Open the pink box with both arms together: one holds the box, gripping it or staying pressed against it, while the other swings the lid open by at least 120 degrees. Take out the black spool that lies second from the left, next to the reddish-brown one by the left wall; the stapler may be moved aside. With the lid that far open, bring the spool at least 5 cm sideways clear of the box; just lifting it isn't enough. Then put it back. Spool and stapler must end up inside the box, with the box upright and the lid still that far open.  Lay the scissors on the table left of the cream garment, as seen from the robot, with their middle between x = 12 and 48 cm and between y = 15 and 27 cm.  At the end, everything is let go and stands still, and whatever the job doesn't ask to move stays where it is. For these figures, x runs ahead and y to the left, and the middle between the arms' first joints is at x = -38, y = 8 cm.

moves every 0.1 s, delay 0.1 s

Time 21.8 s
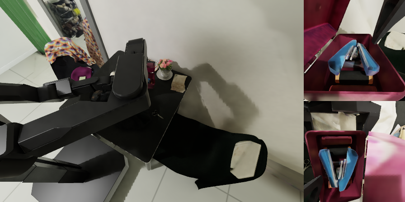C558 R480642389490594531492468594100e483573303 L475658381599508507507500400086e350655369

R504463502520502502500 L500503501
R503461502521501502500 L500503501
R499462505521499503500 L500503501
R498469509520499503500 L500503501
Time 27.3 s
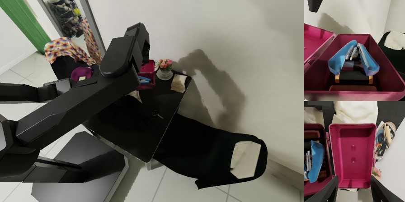C558 R483635399490596527495473596034e473567319 L475658381599509507508500400086e350655369

R507510465491499498485
R508510465491499498500
R508510465491499498500
R508510465491500498500
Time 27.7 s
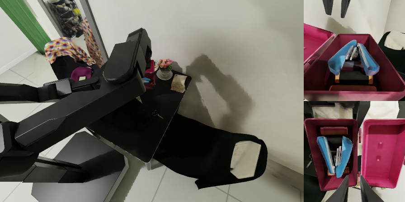C558 R485639385490598515495484599018e477566312 L475658381599509507508500400086e350655369

R511512464491500497500e504492489
R510513467491499497500e502492491
R507510475493499498500
R504514487496500498500
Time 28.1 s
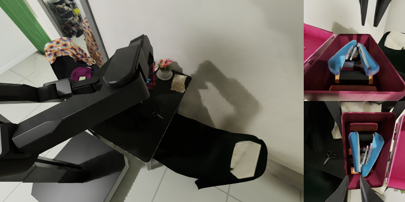C558 R488642373491599505495494600018e479565308 L475658381599509507508500400086e350655369

R502519492497500498500
R499523495
R497526495497500502500
R497523496
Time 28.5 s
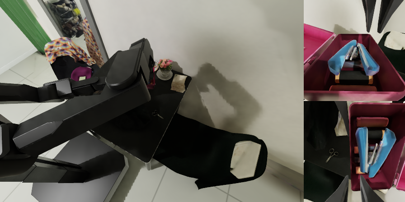C558 R489647372494600504494496600018e480566307 L475658381599509507508500400086e350655369

R499515497
R499513499
R498514500
R498516499
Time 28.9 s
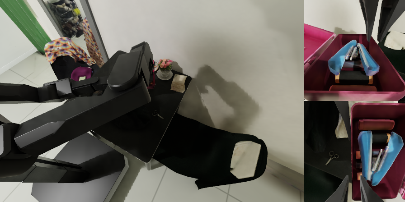C558 R489649372493600504494496600018e480568308 L475658381599509507508500400086e350655369

R498517500
R499516501
R499513501
R498510500
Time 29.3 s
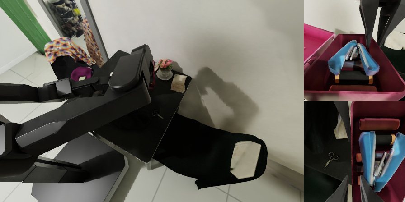C558 R489653372493600503495496600018e480570308 L475658381599509507508500400086e350655369

R498508501
R497508501
R498508501
R497508501
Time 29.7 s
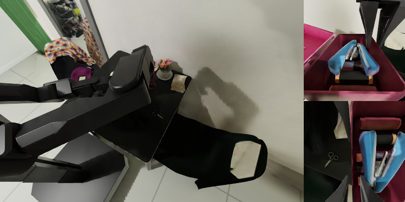C558 R489653372493600503495496600018e480570309 L475658381599509507508500400086e350655369

R497506501
R497503501
hold
Re498496502
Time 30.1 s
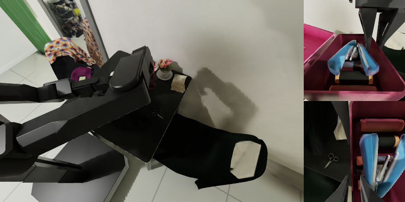C558 R489654372493600502495497600018e480571310 L475658381599509507508500400086e350655369

R500501500500500500482
R503499499499499498482e501501499
R502496501501500499495e502501497
R503497503
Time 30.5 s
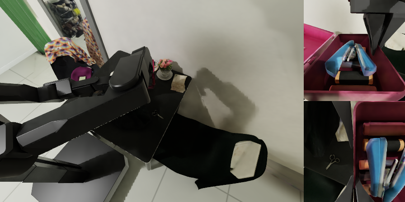C558 R488655372493600501494499600002e480572310 L475658382599508508508500400086e350655369

R503498501
R503499500
R503498500
R503498500
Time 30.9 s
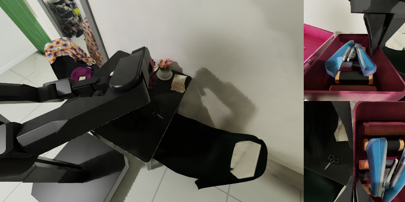C558 R487655372492600501494498600002e480572310 L475658382599508508508500400086e350655369

R503498500
R503498500
R503498500
R503498500
R503498500
R503498500
R503498500 L501500499500501501514
R503498500 L501501499500501501508
R503498500 L501500499500500500507
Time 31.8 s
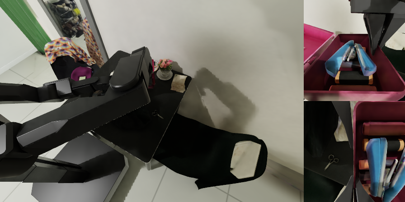C558 R488655372492600502494497600002e480572310 L475658381599509507507500400092e350655369

R502498499
R501498499
R500498499
R499498500
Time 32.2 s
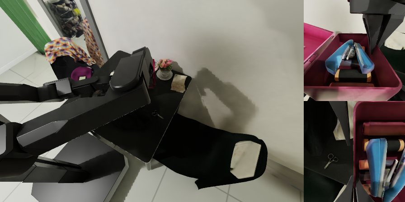C558 R489655372493600502495497600002e480572310 L475658381599509507507500400092e350655369

R499498500
L485499499
R499498500 L470498499
R499499501 L459497498
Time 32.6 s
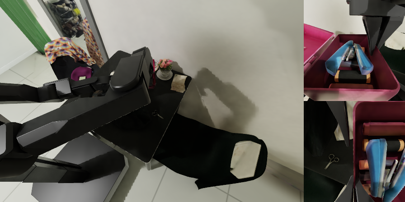C558 R488655371492600502495498600002e480572310 L473657381599509508508500400092e348656369

R501498502 L457498498
R501498502 L459495497
R500499501 L459492501
R509508498 L457492506
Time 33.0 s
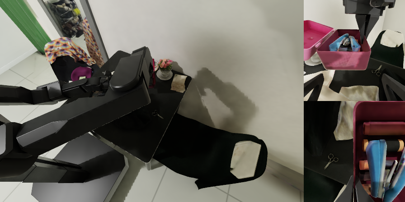C558 R488655372493600502495497600002e480571310 L459657377599509506506500400092e334662368

R518514496 L457492505
R521517492498502498499 L465494504
R519521490497503499499 L465492505
R516522491 L462491505
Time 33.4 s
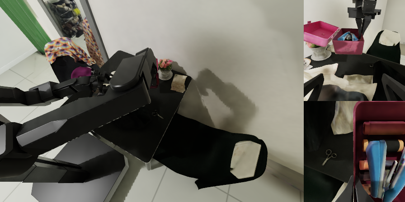C558 R494656373492600506495494600002e480572310 L444654376600508505505500400092e320665368

R519525488496501499499 L457491506
R513520490496501500499 L469495506
R512519492497501500499e503517501 L470495508500497501500
R514520493e503519501 L465495511499496501500
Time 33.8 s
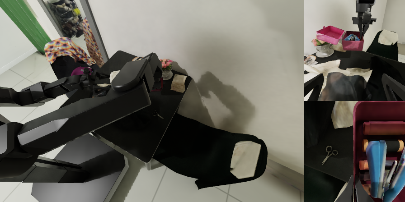C558 R502661370494600503495496600002e480575311 L433651377599509506506499400092e308665367

R512523494 L456496513500495501500
R510519492 L468500511500496502500
R514518491497502499499 L471497511500496501500
R514520492 L466496515500495502500
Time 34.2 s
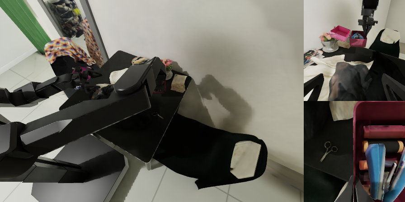C558 R506665370492600505497495600002e481580311 L421650379599510510510498401092e298665366

R518522492498502500499 L457499519500494503500
R510521492497501500499e500519504 L468501515501495503500
R508520494497500499499e499520506 L471500514500495502500
R505521500 L467499516500494502500
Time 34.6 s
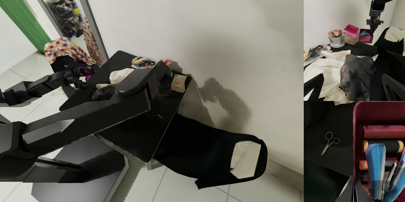C558 R513670367493600504499496600002e481584312 L410650383598513515516498401092e287662364

R511523496498501501499 L459501521500493504500
R509519496497501499499 L470501516500495504500
R505521495496501499499 L471498514501495502500
R504523496497499500499 L467498515500494502500
